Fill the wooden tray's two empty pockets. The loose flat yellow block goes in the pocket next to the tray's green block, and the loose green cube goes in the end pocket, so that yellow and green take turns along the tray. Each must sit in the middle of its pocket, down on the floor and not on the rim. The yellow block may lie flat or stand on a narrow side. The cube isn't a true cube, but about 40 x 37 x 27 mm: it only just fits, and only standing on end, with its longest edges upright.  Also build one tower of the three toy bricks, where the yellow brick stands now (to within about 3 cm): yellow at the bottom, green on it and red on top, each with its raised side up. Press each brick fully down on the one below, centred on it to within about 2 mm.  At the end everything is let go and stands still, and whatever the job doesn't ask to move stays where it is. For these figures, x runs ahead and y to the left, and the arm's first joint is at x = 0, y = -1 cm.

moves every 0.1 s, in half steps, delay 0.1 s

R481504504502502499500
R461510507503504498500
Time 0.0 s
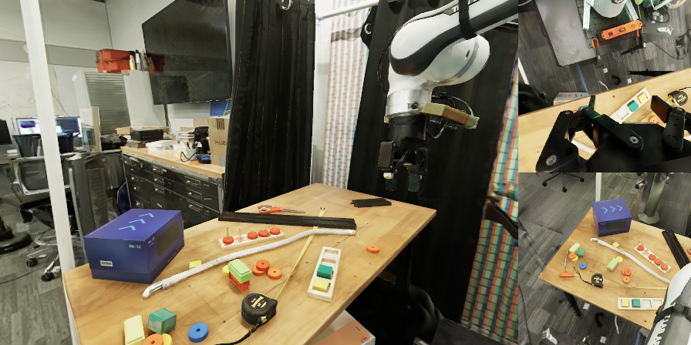C515 R579553385493596474414481453082e625472291

R410522518508510494500
R366534523511514495500
R332546527510516493463
R319552526508516494463
R317554530507514495466
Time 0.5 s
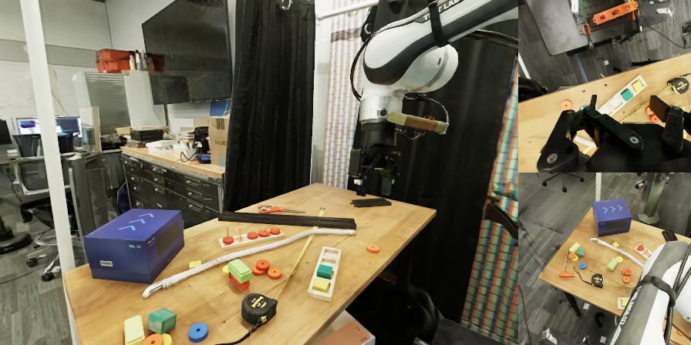C515 R558558388495598482411487457069e619470297

R316550536507514495475
R315548541505514497485
R313550542505514497494
R312552543503514498500
R311554542503514498500
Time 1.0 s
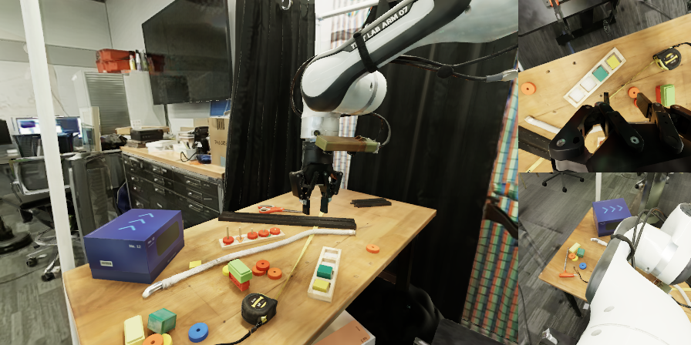C515 R525568393496599488408492462045e603469312

R311554542503514498500
R311556542503514498500
R312558543505512497500
R316560546507512495500
R317564547508512494500
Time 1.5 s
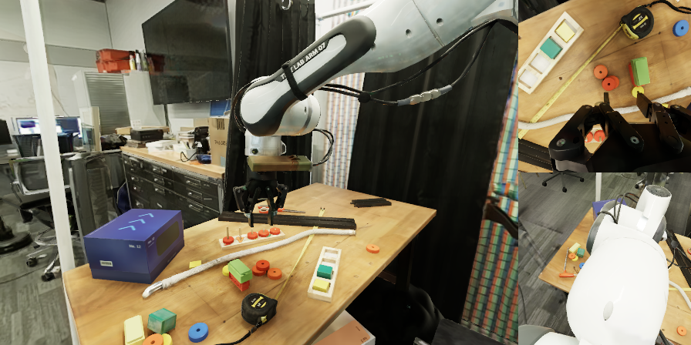C515 R492577398496600491405494468045e582476328

R318566549510514493500
R322570548510514493500
R328574547512514492500
R357574542510514493500
R384570536509512492500
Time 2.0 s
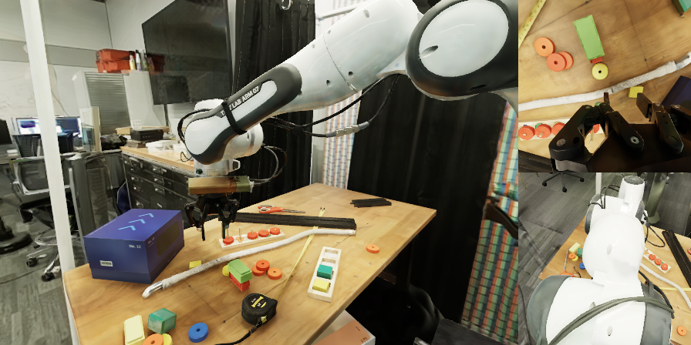C515 R461589404497600497403496475045e562491339

R424554530505510494500
R455538526504506492500
R480520521503504493500
R493506514503504493500
R501500509503502493500
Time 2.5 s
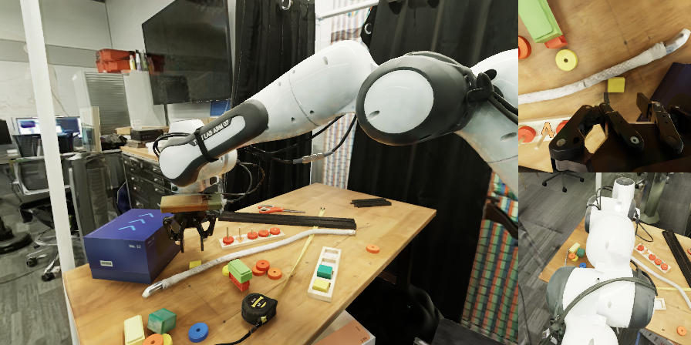C515 R450597407497600499402497478045e552503344

R506498505503502493500
R508500504503502493500
R508502502503502493500
R506504501501502494500
R503504501
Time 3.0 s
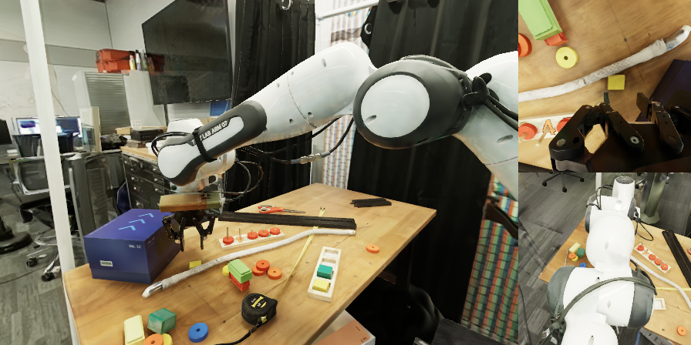C515 R451597408499600500402499479045e551504344

hold
hold
hold
hold
hold
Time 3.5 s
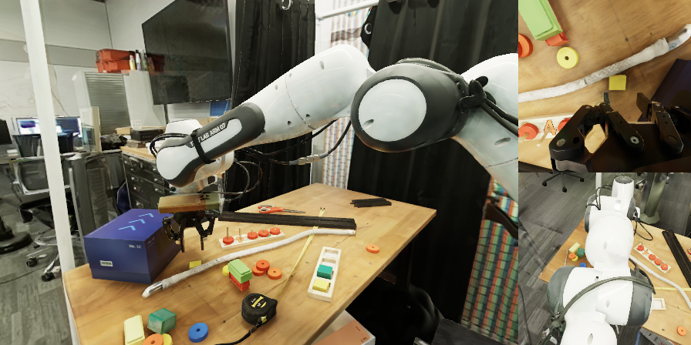C515 R451597408500600500402500479045e550505344

hold
R502506496
R505516494
R507528493
R508538490
R506542491
R503540493
R499538496
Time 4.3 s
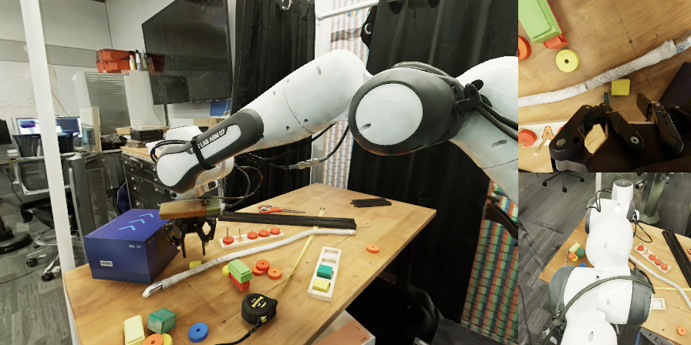C515 R452603407502600499402502479045e549506344

R501536497
R499530498
R501526497
R499516498
R501510497
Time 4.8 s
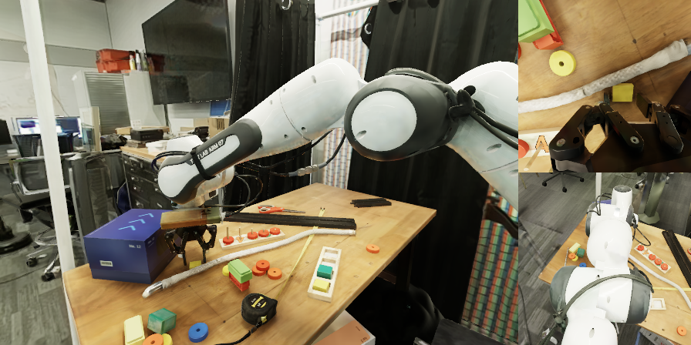C515 R452608407502600499402502479045e549507345

R501506497
R501504497
R501504497
R501504497
R502502496
R505500497
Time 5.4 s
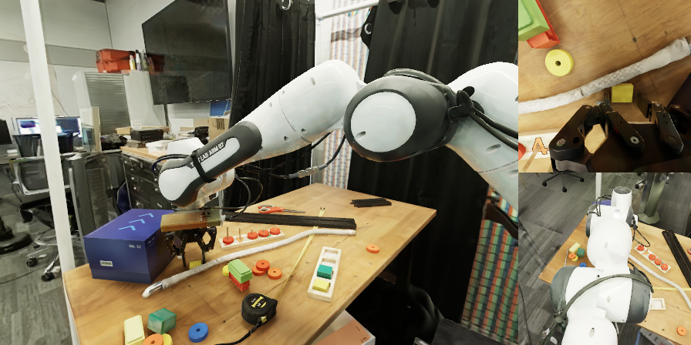C515 R451609407501600499402500479045e549507345

R505494497
R505492497
R503492498
R503496498
hold
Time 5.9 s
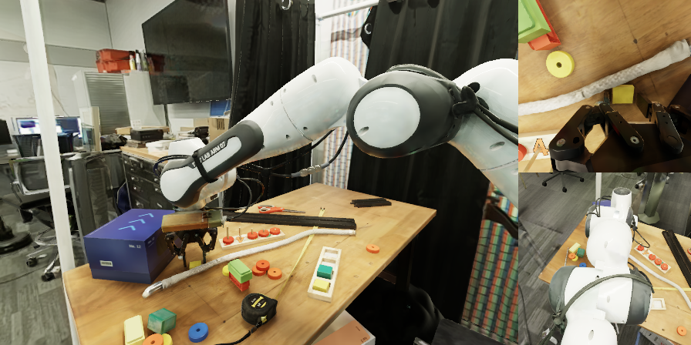C515 R452608407500600500402500479045e549506344

hold
hold
hold
hold
hold
R497500502500500500460
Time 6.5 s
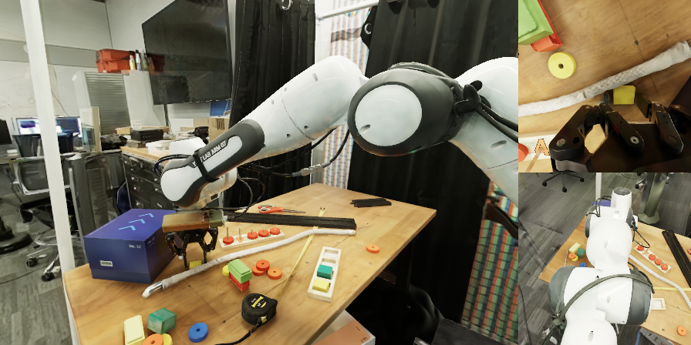C515 R452608406500600500402500479045e549506344

R497500502500500500460
R497500502500500500460
R497500502500500500468
R497500502500500500470
R497500502500500500470
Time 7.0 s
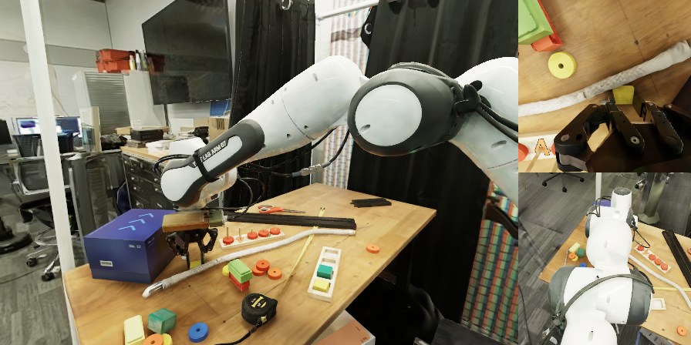C515 R452608406500600500402500479030e549506344

R497500502500500500470
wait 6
R499504498
hold
hold
hold
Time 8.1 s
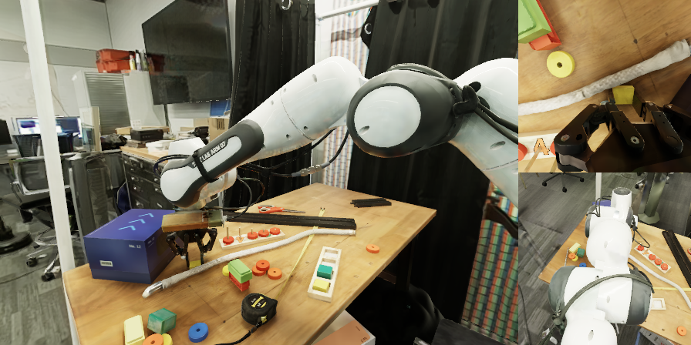C515 R452608407500600500402500479030e550506344

hold
R502490499
R502478499
R522446497500488500490
R543418495499478498490
R591402491499462498490
R632398488499450498490
R675416480498446497490
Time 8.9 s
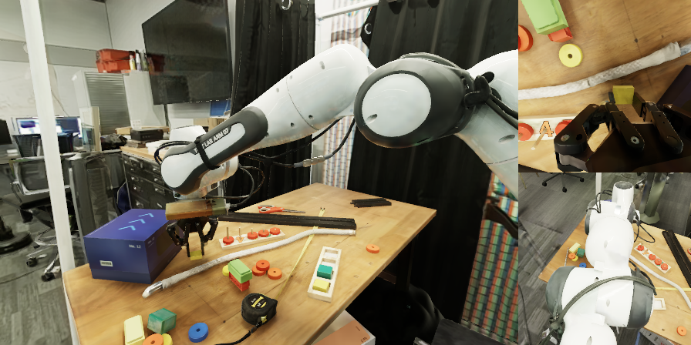C515 R456597409499600501406500467030e555499342

R699436473498444497490
R713458461497446499490
R714472456498446501490
R711486451499448503490
R704494448499450506490
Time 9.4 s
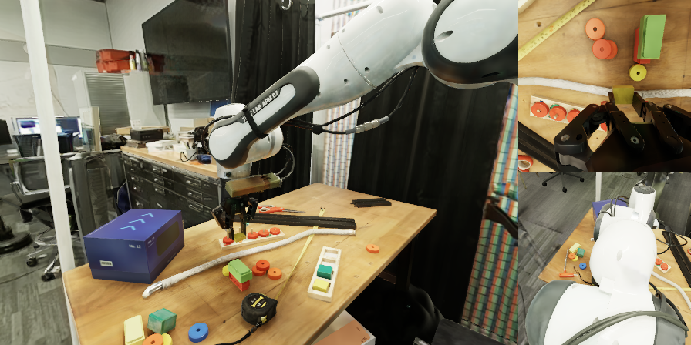C515 R490589410503600500420502440030e573482336

R698502450500450507490
R693508453500450507490
R691520457502448506490
R686530460503444508490
R661544463503448508490
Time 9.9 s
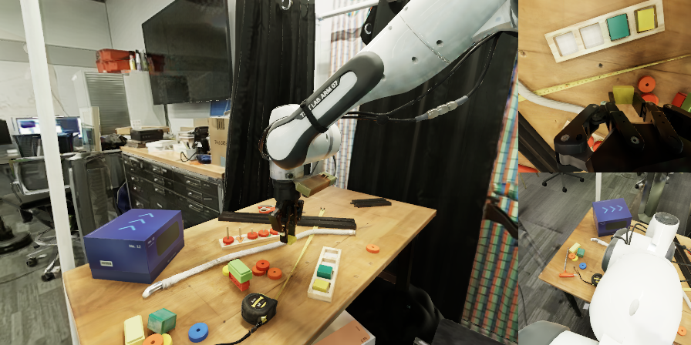C515 R524592407503600498441500419030e590473327

R638552464503452508490
R592544469503466508490
R557534473505476507490
R527516479505484507490
R512502482505488507490
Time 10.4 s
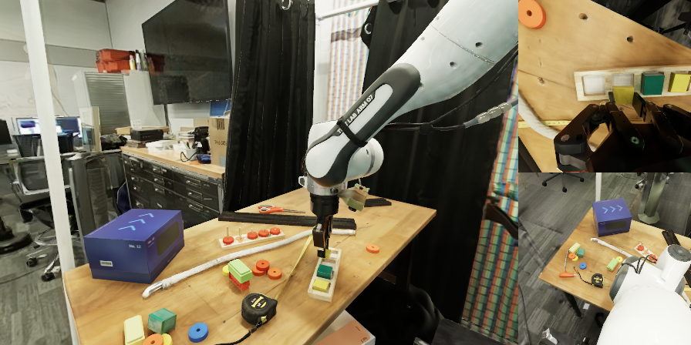C515 R542602404503600498456499410030e596471323

R507494488505492507490
R505490489505494507490
R505490489505494507490
R507490488505494507490
R507492488503494505490
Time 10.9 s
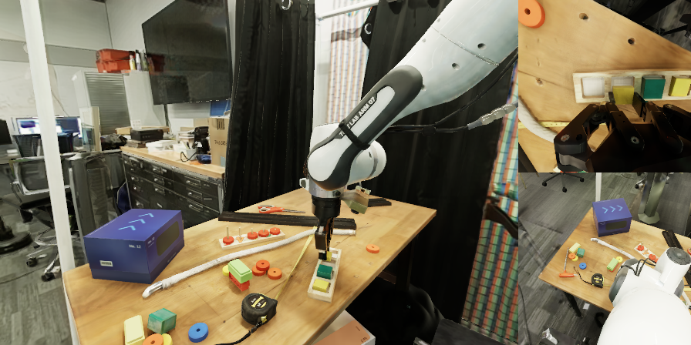C515 R542602403501600499458499409030e597470322

R506494491
R503496493
hold
hold
R497502502
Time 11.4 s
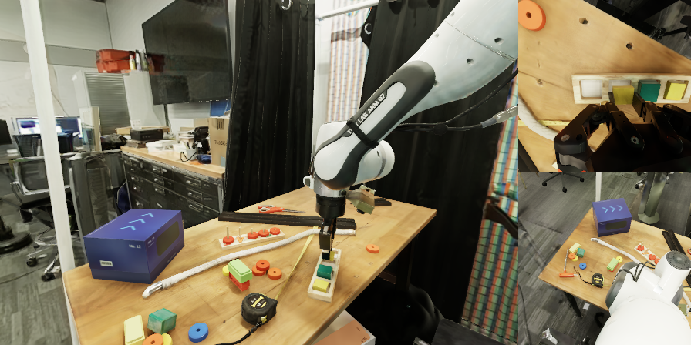C515 R543601402499600500460500408030e599470320

R498502504
R498502504
R498502504
R498502504
R498502504
R498502504
R499510503
R501516502
R501522502
R501528502
R502526499
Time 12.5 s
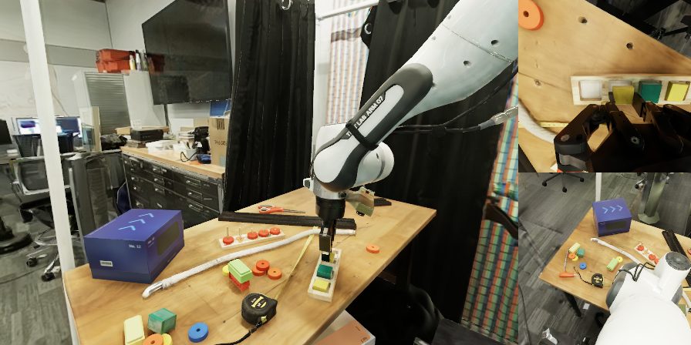C515 R543603402500600500460500409030e598470321

R502524499
R502516499
R502510496
R502504496
R502502496
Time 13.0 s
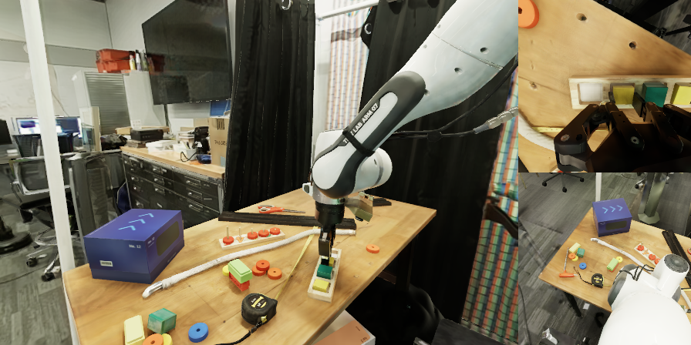C515 R543605402500600500459500409030e596471323

hold
hold
R502502496
hold
hold
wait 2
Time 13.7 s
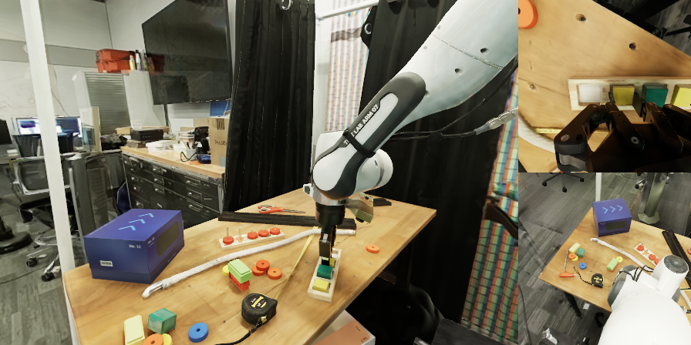C515 R543606402500600500460500408030e596471323

hold
R500498500500500500514
R500500500500500500508
R499486498500500500508
R496474498
R470446481501504512500
